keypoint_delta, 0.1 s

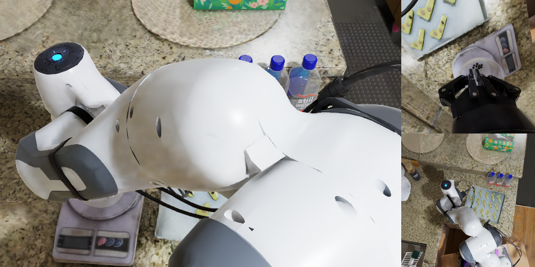R -172 760 452, 4 100 5, -54 6 -84, 13. Camera 812, 2 80 60, 100 -2 0

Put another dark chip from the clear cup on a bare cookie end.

R501497499503499504498500497
